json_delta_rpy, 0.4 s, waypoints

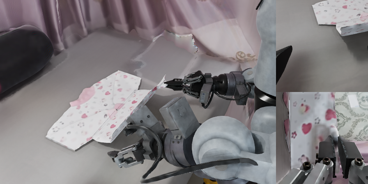R 345 6 111, 84 54 3, 2 -10 99, 9. L 297 335 180, 79 -21 -58, -24 -97 2, 98. Camera 22 733 719, 40 -67 -63, -86 -51 0

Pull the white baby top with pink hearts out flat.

{"right": {"position": {"x": -1.6, "y": -0.4, "z": -1.0}, "rotation": {"roll": -0.3, "pitch": 0.2, "yaw": -0.5}, "grip": 0.00}}
